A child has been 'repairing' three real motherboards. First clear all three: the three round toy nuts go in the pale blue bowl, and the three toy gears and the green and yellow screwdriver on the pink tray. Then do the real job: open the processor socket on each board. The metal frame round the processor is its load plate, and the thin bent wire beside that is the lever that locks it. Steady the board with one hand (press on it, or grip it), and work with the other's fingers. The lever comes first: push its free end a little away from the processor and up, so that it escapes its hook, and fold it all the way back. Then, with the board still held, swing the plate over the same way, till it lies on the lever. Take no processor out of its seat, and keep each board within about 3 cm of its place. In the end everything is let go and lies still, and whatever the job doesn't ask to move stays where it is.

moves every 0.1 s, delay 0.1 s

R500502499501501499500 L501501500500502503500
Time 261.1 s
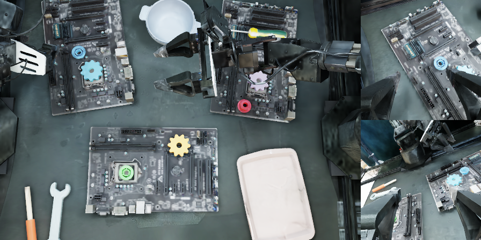C579 R494668304402519492500538592068 L430693328527573562594492468067

R501503497502501498500 L502501500500504506500
R502506492506503494500 L504501501500509512500
R503508488510504491500 L508499502500514517500
R505510481514504487500 L512499503499520522500
R507513478516504483500 L514499503497523525500
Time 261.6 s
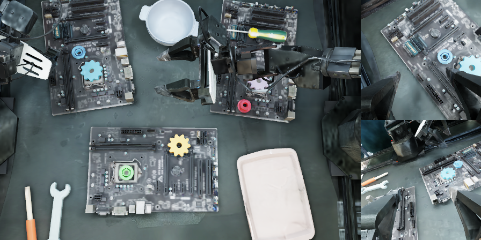C579 R495672302404529498507529595068 L431695328521579558588510454067

R509518475517503478500 L515497504496526525500
R510520473517502475500 L514495504495527524500
R509518473516499472500 L515494504493528522500
R509516473514497471500 L515495504492529520500
R509518472509496469500 L516495504491529517500
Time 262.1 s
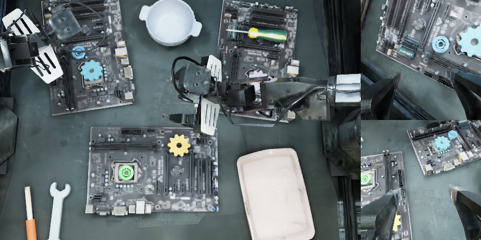C579 R500683292422561512512496599068 L435696329509589544548535420067

R509521471507494467500 L516495504490530515500
R509521470505491465500 L516498503488531513500
R509521470502489464500 L516500503486531511500
R508517472498488465500 L516504503484531509492
R507514474495488468500 L516507503483532507492
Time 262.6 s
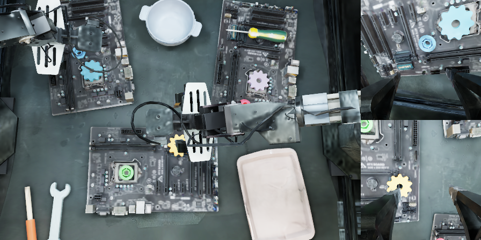C579 R506694280463592512492484598068 L440698329501597523491523403066

R505510478494490474500 L515508503485527504487
R504508480494491478500 L513507503487522502491
R501505485495493485500 L511503502491515500487
R500501489496495491500 L509500502494510498491
R498497493498497497500 L508496502497504497495
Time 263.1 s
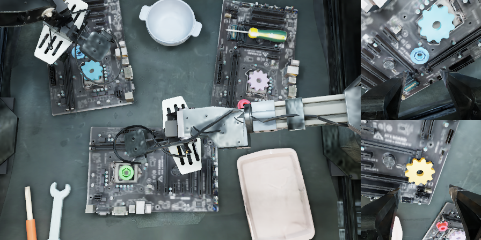C579 R510701273499600502475498597068 L443704330497600502453500412046

R496495496 L506495503
R496493497 L506493503
R496494497 L505493503
R496493498 L505493503
R496493497 L505493503
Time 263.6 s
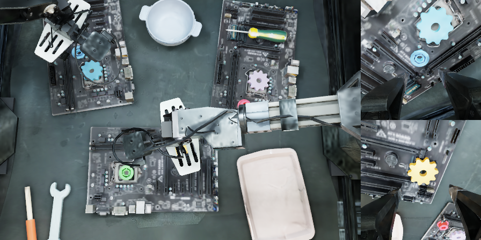C579 R510702272501600501473500596068 L444705330498600499451498413044

R497495498 L504494502
R498496498 L503495501
R498497500 L502496501
R499497501 L501497501
R499498500
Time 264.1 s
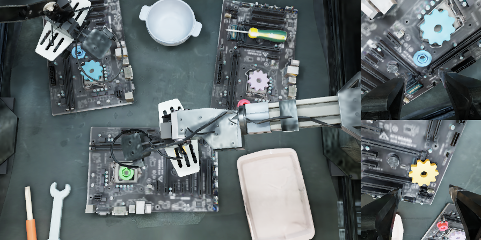C579 R509701271500600501473499596068 L445703330500600500452500412044

R500498501
R500498501
R500498501
R500498500
hold
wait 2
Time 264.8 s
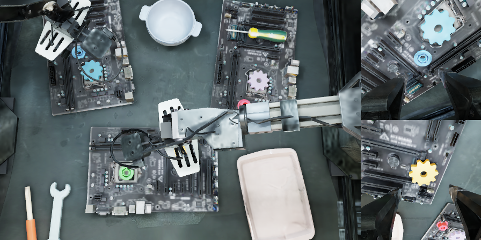C579 R509700271500600501473499596068 L445703330500600500452500412044

hold
R500504501 L502503500
R500508503501500499500 L505506499499500500500
R500516502501500497500 L503515500498500502500
R500525501500500496500 L502523500497500504500
R500532500500500495500 L501528499497500505500
R500532500500500495500 L501528500498500505500
R501526500500500496500 L499522499498500504500
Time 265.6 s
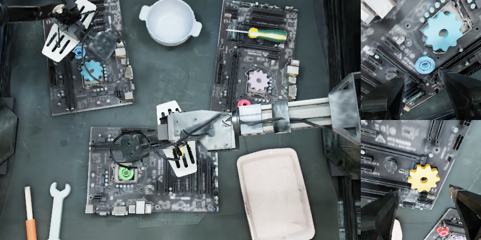C579 R508706271503600501472500596068 L446710331497600497452496413044

R501517499 L497516497498500503500
R501511499 L498510496
R501509500 L498507497
R502509500 L498505497
R502508500 L498505497
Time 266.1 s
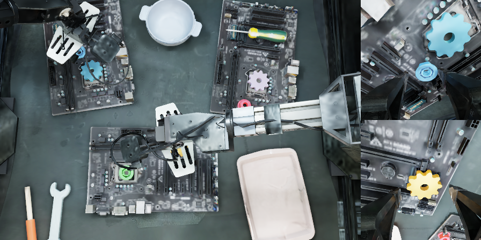C579 R508710271504600501472500596068 L446714331495600496452494413044

R502506500 L498505497
R501504499 L498504497
R501502500 L498504497
R501502501 L498504497
L498503497
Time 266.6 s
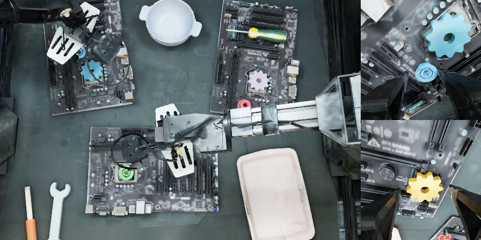C579 R508711271505600501472500596068 L445714331494600496452494413044

L499501498
hold
hold
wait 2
R500499499500500500460 L500499500500500500460
R500500499500500499460 L500499500500501499460
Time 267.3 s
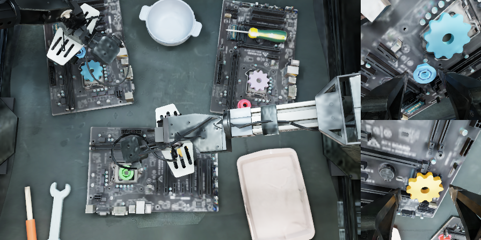C579 R508712271505600501472500596061 L445715330494600495452493412038

R501500500500500499460 L500499500500501500470
R500500500500500500460 L500499500500500500470
R500500500500500500460 L500499500500500500470
R500500500500500500460
R498491500 L502491501500501499490
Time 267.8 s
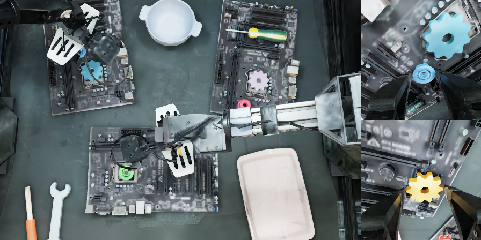C579 R509712271506600501472501596054 L445715330494600495452493412032

R497482500500500502490 L504482502501500498490
R497472497 L507467502
R498462495499500503490 L510455503502498498490
R509465491 L521458505501493499490
R520475486 L531464508501488499490
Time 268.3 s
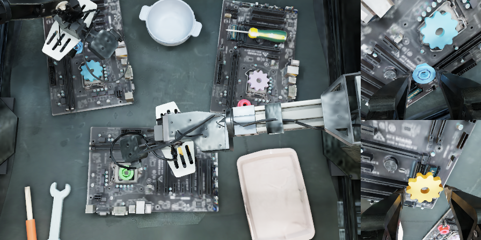C579 R509705271507600501473501596054 L446705330494600495454493412032

R535486477500498502490 L550477515502480499490
R544493470500497502490 L563488520502474499490
R555495463500494503490 L577494523503468499490
R563496461500493504490 L583496526503465498490
R567498460500490504490 L585497526504463497490
